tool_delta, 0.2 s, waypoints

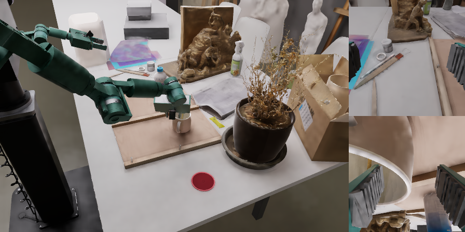R 0 729 970, 3 87 50, -100 0 7, 50. L -384 548 1355, 84 40 37, 40 1 -92, 80. Camera 806, 0 60 80, 100 -1 0

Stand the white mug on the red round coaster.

R502502506500500500499 L500500500500500500500
